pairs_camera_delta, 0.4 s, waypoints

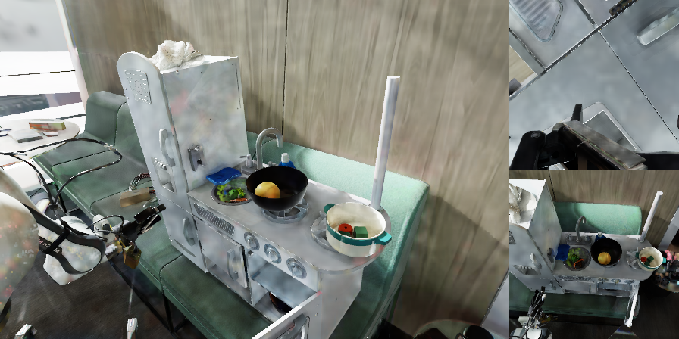R -316 145 968, 65 -42 63, -40 52 75, 90. Camera 880, 0 -90 -43

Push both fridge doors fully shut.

position x=-14 y=+5 z=-38 rotation rx=+0.0 ry=+1.9 rz=+0.6 grip=-1
